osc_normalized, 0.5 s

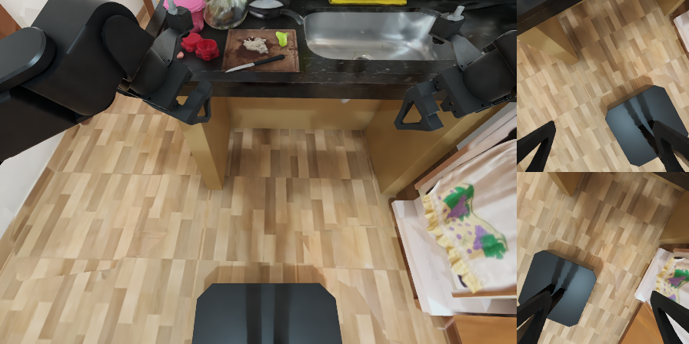R 495 -254 191, 30 13 -95, 40 -92 0, 99. L 517 160 193, 33 -18 -93, -48 -88 -1, 99. Base. Camera 217 26 479, 50 1 -86, 0 -100 -1

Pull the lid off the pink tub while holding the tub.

[0.000, 0.000, 0.000, 0.000, 0.000, 0.000, -0.99, 0.000, 0.000, 0.000, 0.000, 0.000, 0.000, -0.99, 0.142, 0.059, 0.000]
